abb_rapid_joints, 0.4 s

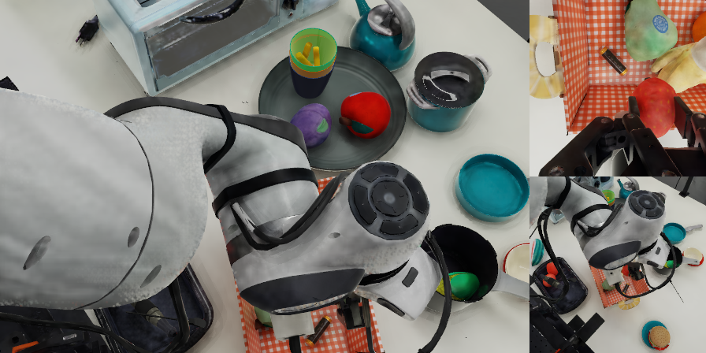R joints -18 14 4 -133 10 150 6, 515 -115 140, 4 10 -99, 48 87 11, 37. Camera 280 -258 960, 28 35 -89, 78 -63 0
MoveAbsJ [-17.6,14.5,3.6,-133.1,10.3,149.7,6.0], vmax, fine, tool0;
g_MoveTo 36.7;

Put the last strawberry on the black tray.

MoveAbsJ [-16.9,12.8,3.6,-134.7,10.1,149.7,7.2], vmax, fine, tool0;
g_MoveTo 0.0;
